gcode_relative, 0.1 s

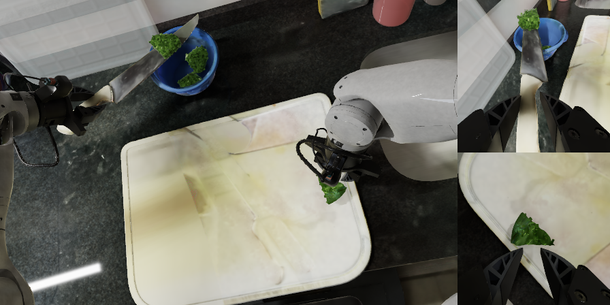R 329 -142 36, -11 10 -99, 64 77 1, 31. L 565 337 131, 41 -47 -78, -86 -48 -15, 38. Camera 97 -14 870, 36 10 -93, -16 -97 -17

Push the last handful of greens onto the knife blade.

T1 G91 G1 X-5.5 Y4.2 Z0.0 A0.2 B0.1 C-0.8 S31.5
T2 G91 G1 X4.0 Y2.6 Z1.5 A2.3 B-3.6 C0.2 S0.0
